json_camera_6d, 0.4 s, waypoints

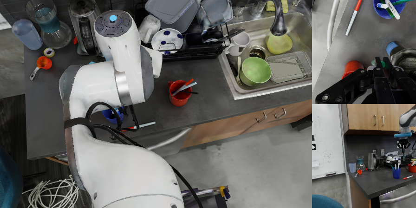R -68 -54 750, 3 29 96, -60 -76 24, 10. Camera 932, 1 -36 -93
{"arm": {"position": [-0.068, -0.054, 0.750], "rotation": [-0.799, 0.582, -0.151, -0.600, -0.762, 0.243], "gripper": 0.010}}

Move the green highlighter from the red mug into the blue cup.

{"arm": {"position": [-0.183, -0.083, 0.724], "rotation": [-0.869, 0.347, -0.354, -0.439, -0.869, 0.226], "gripper": 0.000}}
